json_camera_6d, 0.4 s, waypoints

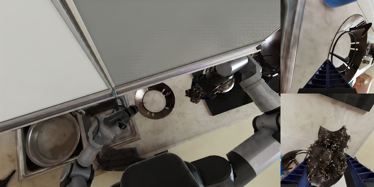R 324 -5 812, -10 36 93, 60 77 -24, 77. L -13 95 896, 47 -25 85, 59 -63 -51, 2. Camera 967, 0 -30 -95
{"right": {"position": [0.324, -0.005, 0.812], "rotation": [0.796, -0.530, 0.293, 0.597, 0.766, -0.237], "gripper": 0.077}, "left": {"position": [-0.013, 0.095, 0.896], "rotation": [-0.662, -0.735, 0.146, 0.585, -0.629, -0.512], "gripper": 0.002}}

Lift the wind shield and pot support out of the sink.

{"right": {"position": [0.324, -0.004, 0.812], "rotation": [0.796, -0.530, 0.293, 0.597, 0.766, -0.237], "gripper": 0.040}, "left": {"position": [0.010, 0.089, 0.931], "rotation": [-0.657, -0.740, 0.145, 0.592, -0.626, -0.508], "gripper": 0.000}}
